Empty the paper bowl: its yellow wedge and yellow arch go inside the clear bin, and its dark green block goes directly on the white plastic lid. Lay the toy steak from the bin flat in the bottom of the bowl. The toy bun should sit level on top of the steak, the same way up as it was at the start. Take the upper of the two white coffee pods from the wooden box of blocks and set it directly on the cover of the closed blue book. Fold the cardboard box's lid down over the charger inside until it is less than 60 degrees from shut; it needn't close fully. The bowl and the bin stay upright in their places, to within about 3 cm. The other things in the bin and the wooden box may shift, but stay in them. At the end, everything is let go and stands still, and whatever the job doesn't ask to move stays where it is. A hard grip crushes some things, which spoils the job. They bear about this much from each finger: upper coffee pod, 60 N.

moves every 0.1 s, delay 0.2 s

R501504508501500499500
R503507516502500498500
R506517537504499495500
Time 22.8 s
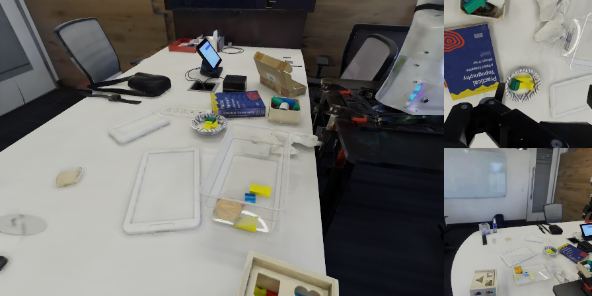C537 R539520472493597475494474404088e639414429

R509524557507498493500
R510532576509497491500
R511538586510496489500
R511541591511495488500
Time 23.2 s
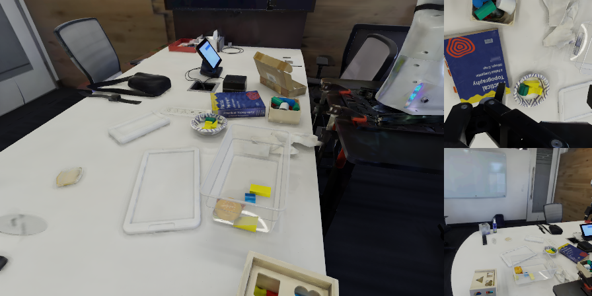C537 R542525483497598479492478403088e632415431

R510542593511495487500
R509541592511495487500
R508540591510495487500
R507535583510495488500
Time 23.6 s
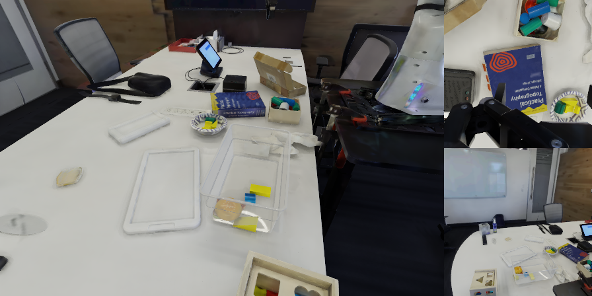C537 R547537508508599488493488401088e617420438

R506531575509495489500
R504524561507496491500
R502518550506496493500
R501510536504497495500
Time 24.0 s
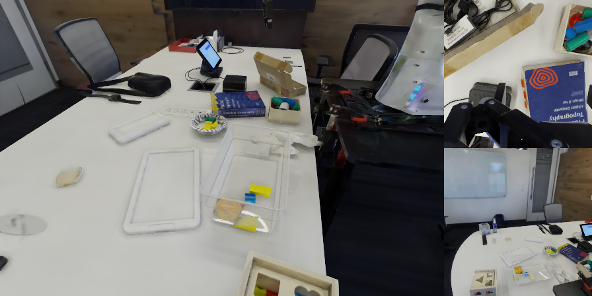C537 R549547526517598495494496400088e604427444

R501505526503497496500
R500501517503497497500
R501498511502497498500
R501497508501498498500
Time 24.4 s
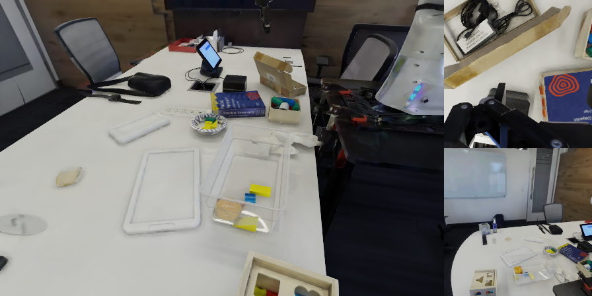C537 R550551536522598499495500400088e598433448

R502497507
R502497506
R503498506
R503498505
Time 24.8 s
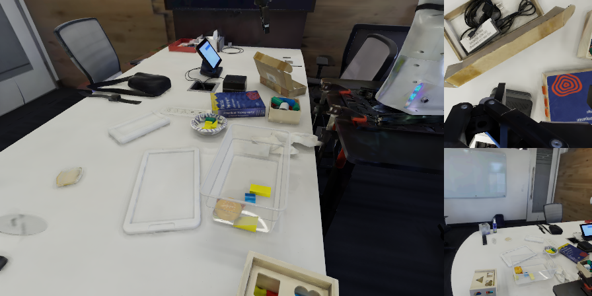C537 R549551537522598500496501400088e597434449

R503499503
R502499501
hold
hold
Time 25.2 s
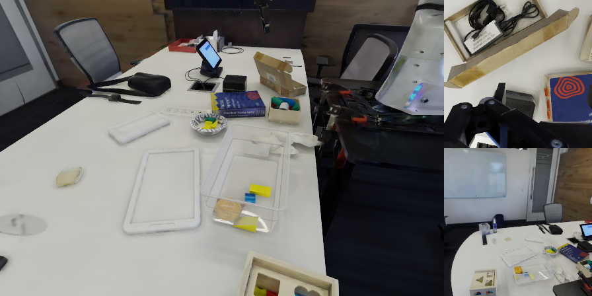C537 R550551538523597500497501400088e597434449

hold
hold
R499510501499494503493
R498520503498489505493
R495542507496478511482
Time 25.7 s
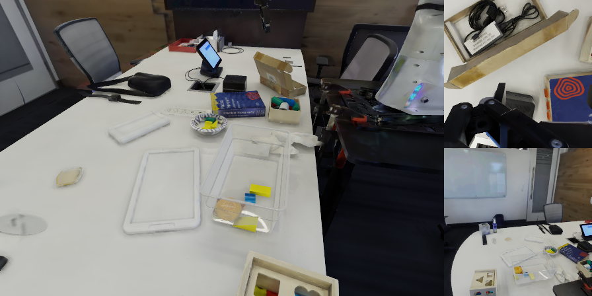C537 R550550538524597500499500400087e597435450

R493561508495470516488
R493579508494466519479
R495587508495466519489
R497582506497476515489
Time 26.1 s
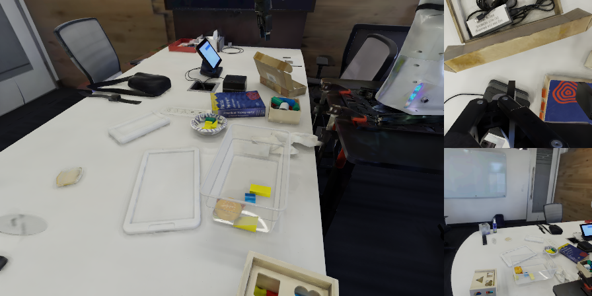C537 R549564542514599501527497404068e596438455

R498575504499485511500
R505555507500493507500
R511538510501497506500
R519517516501500505500
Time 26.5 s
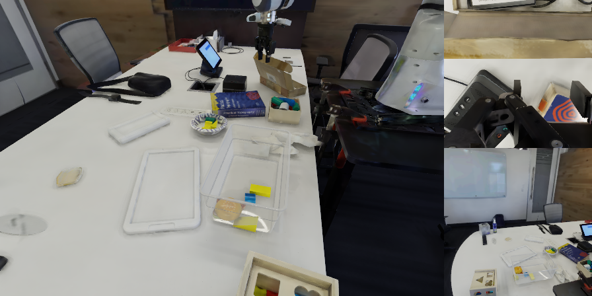C537 R551586544505600499547497412057e594446464

R525502521501501505500
R529494522501502505500
R531492522501502505500
R532493520501502505500
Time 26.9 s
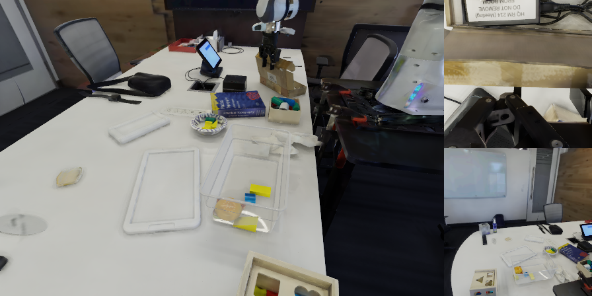C537 R559593548504600499550497413057e595450469

R532495518501502504500
R531500517501502504500
R530505516501502504500
R527512515501502504500
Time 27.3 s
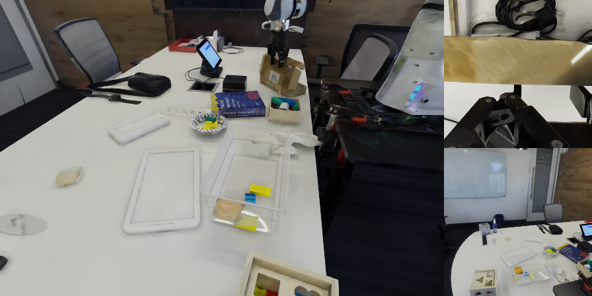C537 R572593556504600499549497413057e601451474

R525519514501502504500
R517521512501502504500
R510519510501502504500
R501513507502502504500
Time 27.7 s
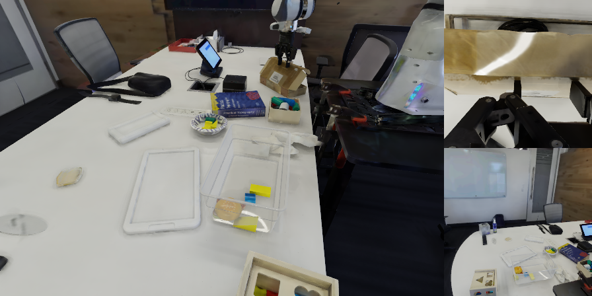C537 R583596561504600498549497413057e604452477

R495507505502502504500
R493503503502502504500
R492501502502502504500
R493501502502502504500
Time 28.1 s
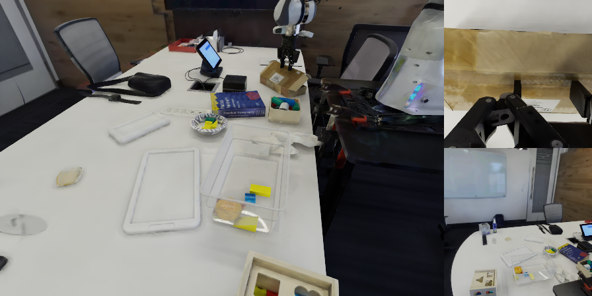C537 R585599562503600498549497413057e605454480

R494501501502502504500
R496501500501502503500
hold
hold
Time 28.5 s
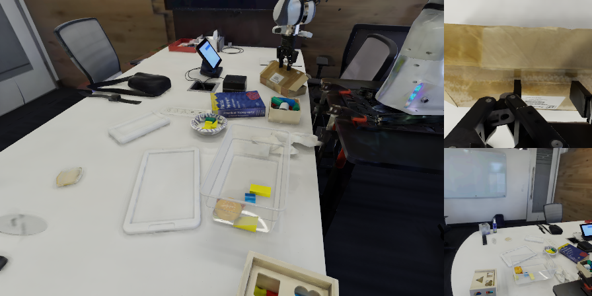C537 R583599563501600499549499413057e605455480

R501500498
R501500498
R501499498
R501499498
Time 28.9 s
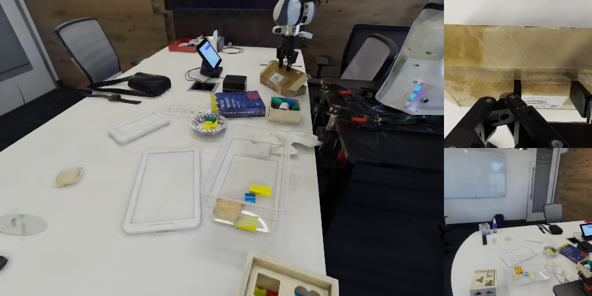C537 R583600563500600500548500412057e605454480

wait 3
R500498499
R500488499
R500478499
R499471494500499499500
R498467488500498498500
R495474466500493495500
R492482447500489492500
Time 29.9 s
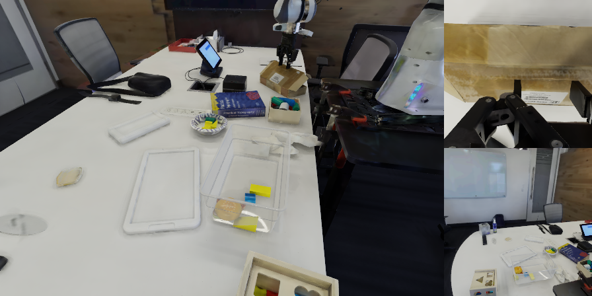C537 R582596563499600501548502412057e605452478

R488491427500485489500
R485495417502484487500
R484497412503484486500
R485497411503484486500
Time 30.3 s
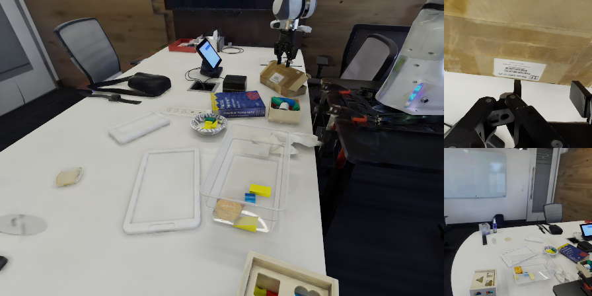C537 R577592549503600501558499418057e603445470

R485496413503484487500
R486495416503484487500
R487495419502484488500
R486495421502484488500
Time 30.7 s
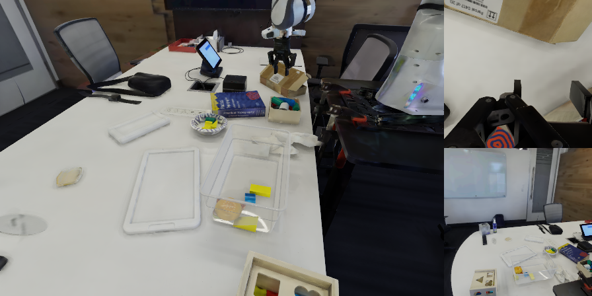C537 R569594518517598503574490433057e595439454

R486496423502485488500
R486498424502485487500
R489500431501486487500
R490503438501488487500
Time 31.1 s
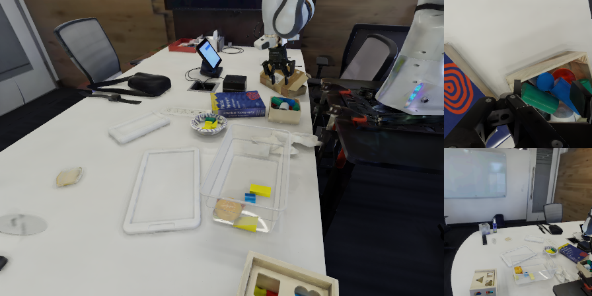C537 R563596494525597506582482446057e590436442

R494507453502490489500
R497511465502492491500
R502514483503496493500
R505515495503498494500
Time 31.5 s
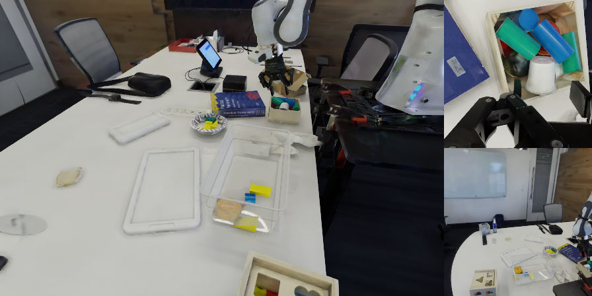C537 R559598470534594509588472461057e586437432

R505511505504500495500
R502506509504501497500
R498503510504501498500
R495501510504501499500
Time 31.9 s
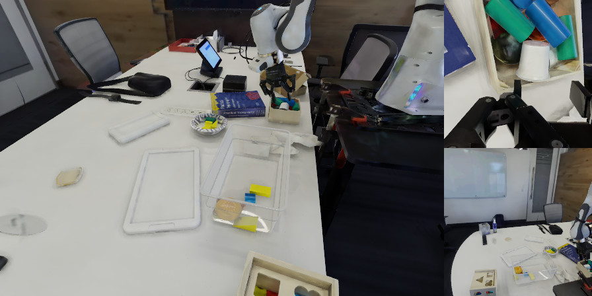C537 R562602466537592509587468463057e584438430

R495500510504501499500
R495500510504501499500
R496501509504501499500
R498501508503501498500
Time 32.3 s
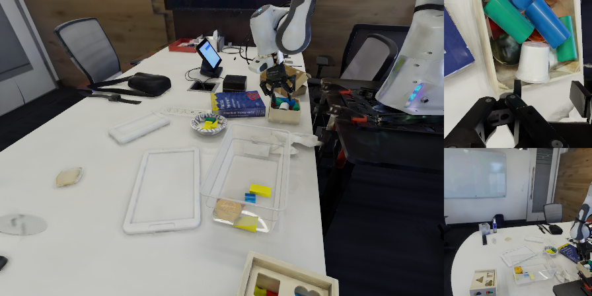C537 R561602467537592509588469463057e584439430

R500501506
R501500503
hold
R501498499
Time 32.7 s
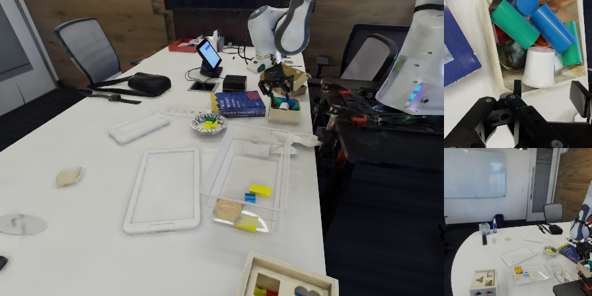C537 R560602469538592512587469462057e583440430

R501498499
R501498499
R500498499
R500498499
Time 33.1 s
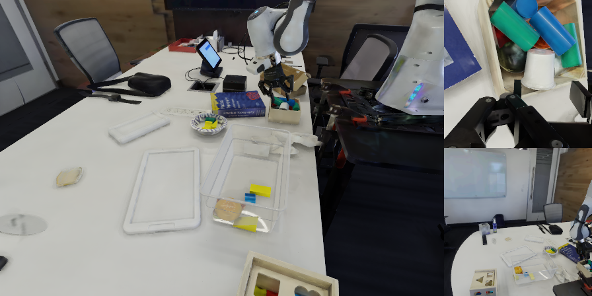C537 R560602469539591512587468461057e582440430

R500498498
R500499499
hold
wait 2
R504507502500501501500
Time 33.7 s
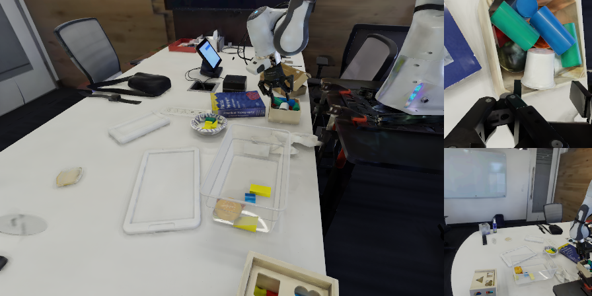C537 R560602469539591512587468461057e582441430

R508515504500502501500
R510521505
R511527506499502501500
R510529505
R508529504
R505527502
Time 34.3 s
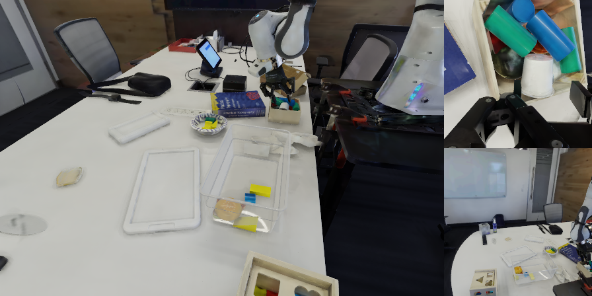C537 R564606471540591512586467460057e580443431

R503526501
R499521499499501503500
R497516499499501503500
R495512498498501503500
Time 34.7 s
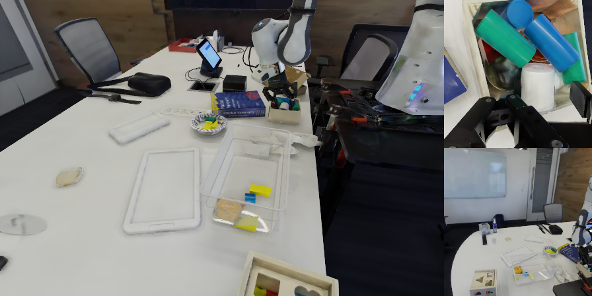C537 R567611472541591512586467460057e577446432

R495510498498501503500
R495509498498501503500
R495509498498501502500
R497508498
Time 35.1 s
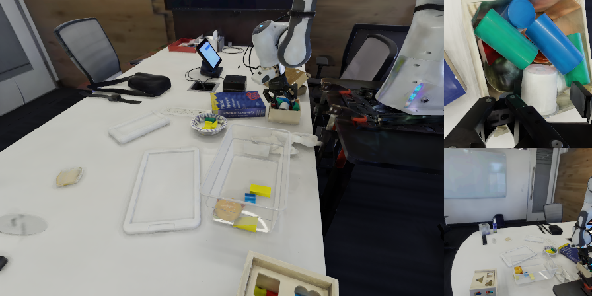C537 R566612472540591512586468460057e577448432

R498506499
R498504499499501501460
R499502499500500501460
R500500499500500500460
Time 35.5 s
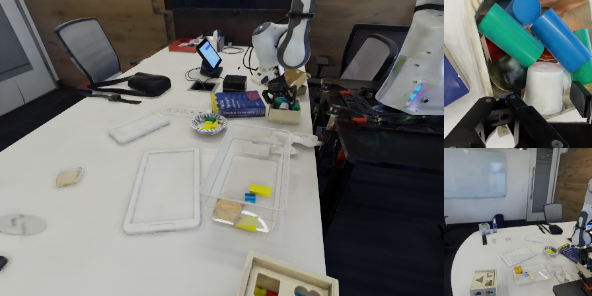C537 R566614472539591511586468459056e576449434

R501499499500499500460
R501499499500499500460
R501499500500499500460
R501499500500499500460
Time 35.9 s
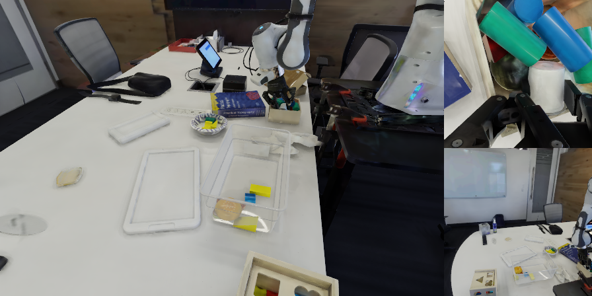C537 R565614472538592511586469459041e576449434

hold
hold
hold
hold
